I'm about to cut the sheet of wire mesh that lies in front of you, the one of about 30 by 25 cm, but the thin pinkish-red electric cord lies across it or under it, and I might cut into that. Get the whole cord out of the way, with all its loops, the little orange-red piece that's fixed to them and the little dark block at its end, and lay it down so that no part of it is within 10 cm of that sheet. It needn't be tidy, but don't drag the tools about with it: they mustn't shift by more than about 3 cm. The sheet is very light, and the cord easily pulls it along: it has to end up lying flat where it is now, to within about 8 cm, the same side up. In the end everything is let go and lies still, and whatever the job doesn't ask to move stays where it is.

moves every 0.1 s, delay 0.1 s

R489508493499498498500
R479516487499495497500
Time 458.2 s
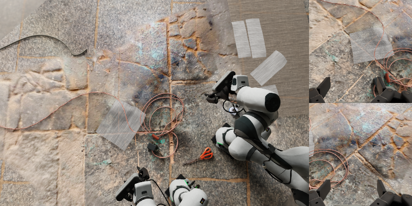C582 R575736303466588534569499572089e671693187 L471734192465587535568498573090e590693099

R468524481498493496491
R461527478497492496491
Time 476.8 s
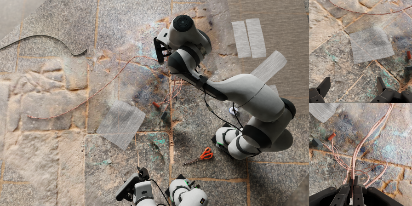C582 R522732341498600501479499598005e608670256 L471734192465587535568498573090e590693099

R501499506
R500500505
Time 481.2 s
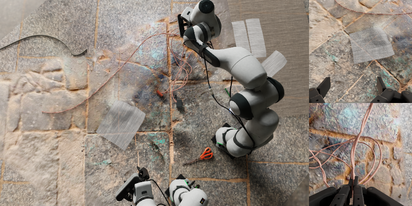C582 R555773403496598518483481597005e606685283 L471734192465587535568498573090e590693099

R501547538501500504495
R500548535501500504495
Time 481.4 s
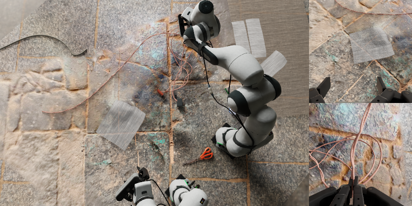C582 R556779407496598519483481597005e605689286 L471734192465587535568498573090e590693099

R499550534501500505495
R498550532501500505495
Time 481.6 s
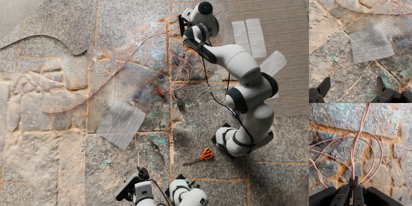C582 R557786410496598519483480597005e605692290 L471734192465587535568498573090e590693099

R498551531501500505495
R498552530501501505495
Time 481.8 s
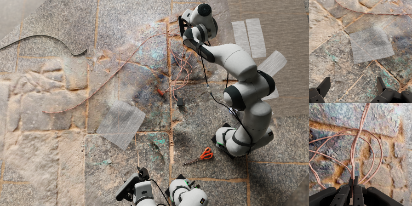C582 R558792413496598520483480596005e604696292 L471734192465587535568498573090e590693099

R498552529501501505495
R498553529501501506495
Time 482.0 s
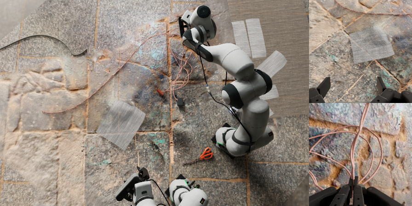C582 R559799416496598521484479596005e603700295 L471734192465587535568498573090e590693099

R498554528501501506495
R498552527501501505495
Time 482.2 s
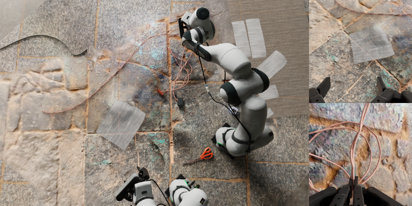C582 R560806419495598521484478596005e603704298 L471734192465587535568498573090e590693099

R497541522501500505495
R495537519500500505495
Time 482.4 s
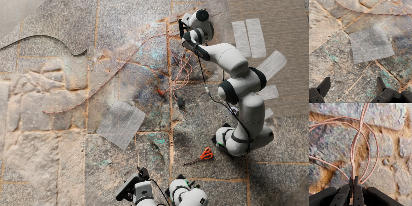C582 R560812421495597522485478596005e603708300 L471734192465587535568498573090e590693099

R495533515500500505495
R495531513500500505495
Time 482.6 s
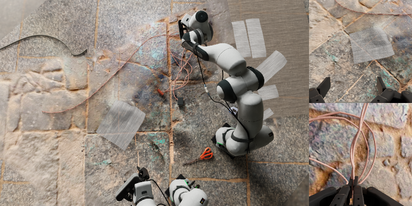C582 R561815422495597522484477596005e603710302 L471734192465587535568498573090e590693099

R495530511500500505495
R496529510499501505495
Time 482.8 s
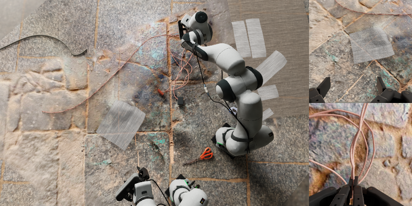C582 R560817423495597523484477596005e602712302 L471734192465587535568498573090e590693099

R496528508499501505495
R496528508499501505495
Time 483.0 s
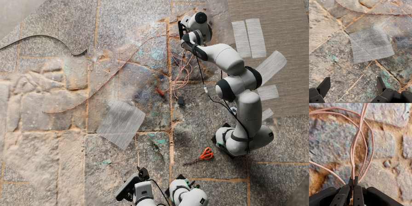C582 R561818424495597523484476596005e602713303 L471734192465587535568498573090e590693099

R496529507499501505495
R496529506499501505495
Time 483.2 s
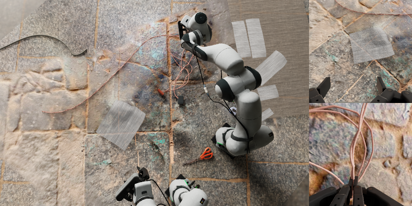C582 R561819424495597523484476596005e602714303 L471734192465587535568498573090e590693099

R496530505498501505495
R496528504498501505495
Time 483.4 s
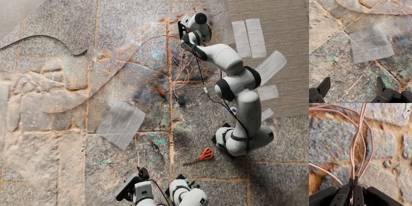C582 R561821425495597524484476596005e602715304 L471734192465587535568498573090e590693099

R496525504498501505495
R496524503498500505495
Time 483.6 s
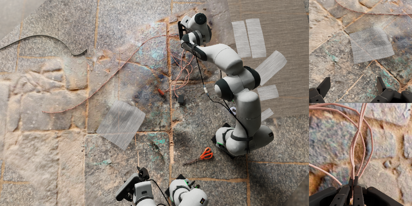C582 R561821425495597524484476596005e602716304 L471734192465587535568498573090e590693099

R496523502498500505495
R496523501498501505495
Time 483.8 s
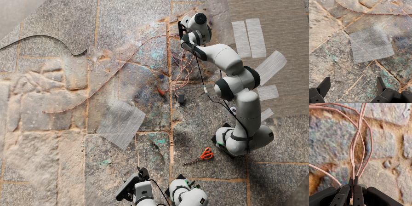C582 R561821425495597524484475596005e602716304 L471734192465587535568498573090e590693099

R496523501498501505495
R497521501498501504495
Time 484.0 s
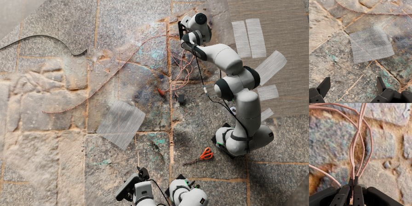C582 R561822426494597524485475596005e602717304 L471734192465587535568498573090e590693099

R496519500498500503495
R496518499498500503495
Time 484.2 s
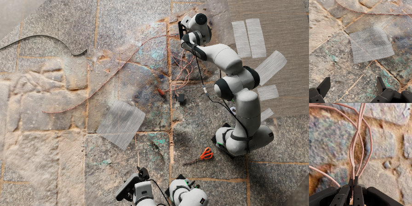C582 R561823426494597524485475596005e602717305 L471734192465587535568498573090e590693099

R496517498497500503495
R496517498497501503495
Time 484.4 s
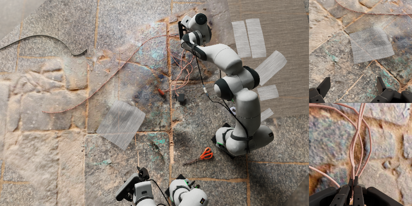C582 R561823426494597525484475596005e602717305 L471734192465587535568498573090e590693099

R496517498497501503495
R496518497497501503495
R496518497497501503495
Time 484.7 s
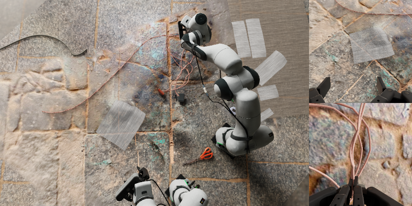C582 R561823427494597525484475595005e602718305 L471734192465587535568498573090e590693099

R497518496497501503495
R497517496497501503495
R497517496497501503495
R497517496497501503540
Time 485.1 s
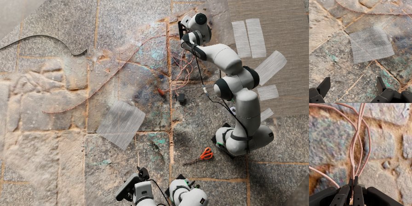C582 R561823427494597525484475595005e602718305 L471734192465587535568498573090e590693099

R497517496497501503540
R497517496497501503540
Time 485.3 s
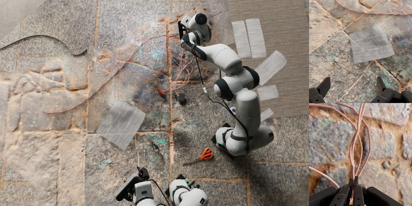C582 R561823426493597524485475596019e602718305 L471734192465587535568498573090e590693099

R497515497497501503531
R497509500498500502517
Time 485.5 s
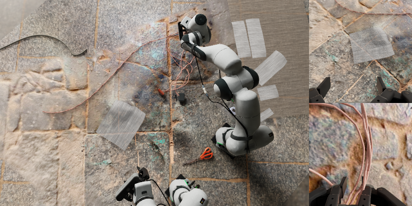C582 R561827425493597522486477596045e602719305 L471734192465587535568498573090e590693099

R497502503500500502505
R497497503
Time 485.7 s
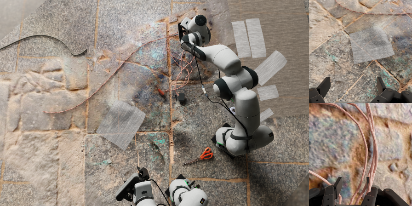C582 R560828425492597522486477596050e602720306 L471734192465587535568498573090e590693099

R498496502
R499497501
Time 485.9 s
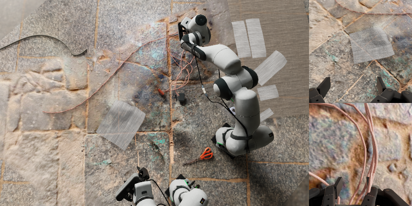C582 R560827426491597522486477596050e602721306 L471734192465587535568498573090e590693099

hold
hold
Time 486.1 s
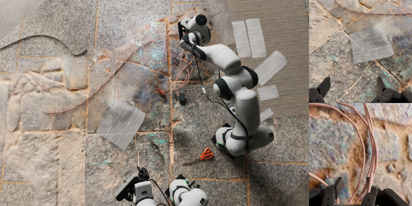C582 R560827426491597523486476596050e602721306 L471734192465587535568498573090e590693099

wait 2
R502487495
R503474492
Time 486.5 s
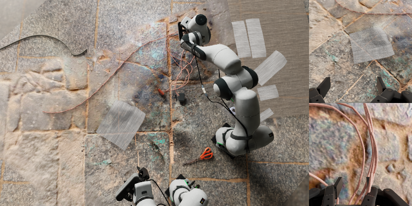C582 R560827426491597523486476596050e603720306 L471734192465587535568498573090e590693099

R506454487
R510438480
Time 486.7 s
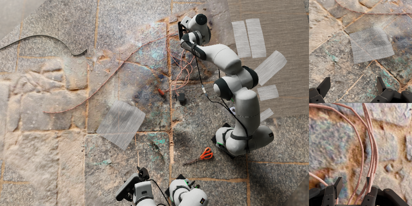C582 R559823427490597524486475596050e603718305 L471734192465587535568498573090e590693099

R517429472
R524426466
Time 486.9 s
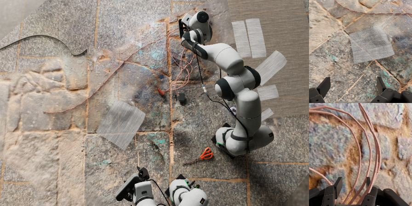C582 R560814426490596524486474596050e604712303 L471734192465587535568498573090e590693099

R529428462497500499500
R533431460
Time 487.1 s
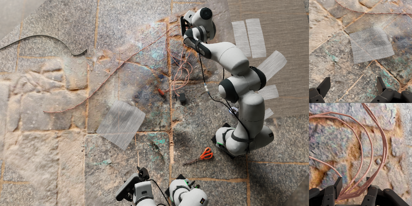C582 R563803424490597524486475596050e606704299 L471734192465587535568498573090e590693099

R532439461
R529446464
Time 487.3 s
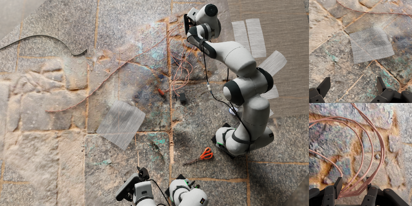C582 R567793420491597523486476596050e608697295 L471734192465587535568498573090e590693099

R521465471
R514481478
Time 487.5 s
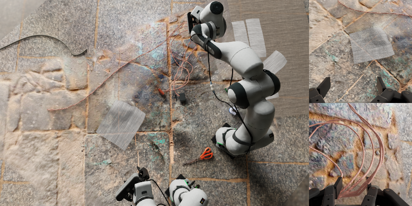C582 R570786417491597523486476596050e610692291 L471734192465587535568498573090e590693099

R509493484
R506499488
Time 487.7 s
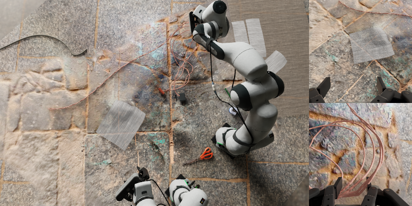C582 R570785415491597522486476596050e611690290 L471734192465587535568498573090e590693099

R505499491
R505496493
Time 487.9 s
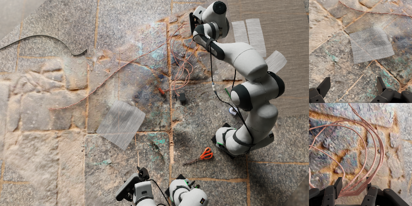C582 R571786414491597521486477596050e611689289 L471734192465587535568498573090e590693099

R504493495
R503494497
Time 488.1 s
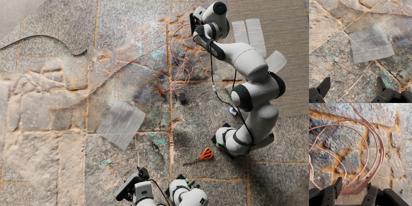C582 R572785413491597521486478596050e611688289 L471734192465587535568498573090e590693099

R501496499
hold
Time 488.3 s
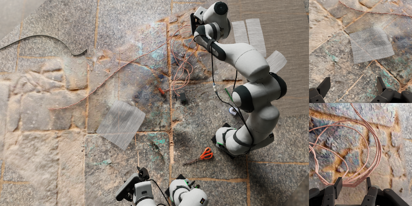C582 R572784413491597521486477596050e612687288 L471734192465587535568498573090e590693099

R499502502
R498503503
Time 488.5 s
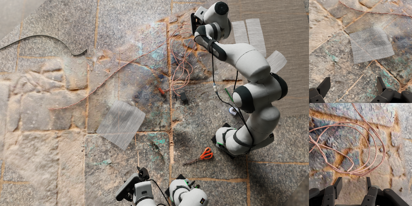C582 R572784412491597522486477596050e612687287 L471734192465587535568498573090e590693099

R499503503
R499502503
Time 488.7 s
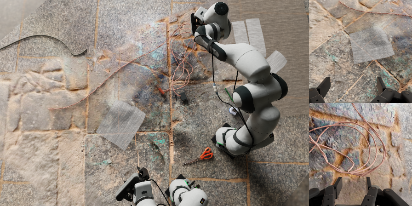C582 R572784412491597522486477596050e612687287 L471734192465587535568498573090e590693099

R499502503
R499502503
R499502503
R499502503
R499502503
R499502503
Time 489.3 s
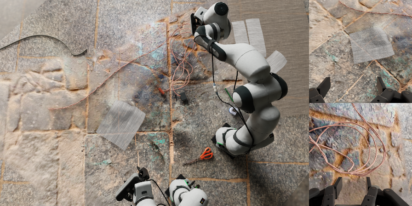C582 R572784412491597522486477596050e612687287 L471734192465587535568498573090e590693099

R499501503
R499500503
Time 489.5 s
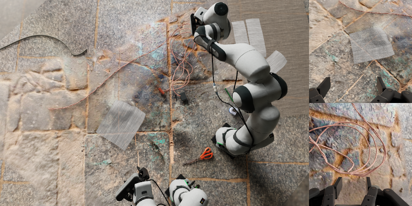C582 R572785412491597522486477596050e612687288 L471734192465587535568498573090e590693099

R499499503
R500498502
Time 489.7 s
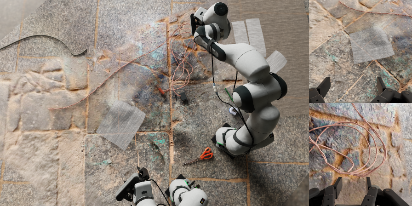C582 R572785413491597522486477596050e612688288 L471734192465587535568498573090e590693099

hold
hold
